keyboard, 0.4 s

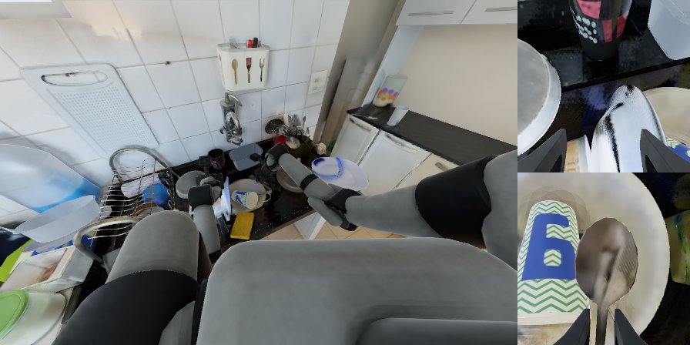R -23 568 500, -46 88 15, 66 22 72, 15. L -219 482 440, -13 57 81, 99 -1 16, 45. Base. Camera 609, -3 72 70, 100 4 0

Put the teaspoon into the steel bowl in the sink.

R> a15 f36 w9 k1 e8 j3 x15
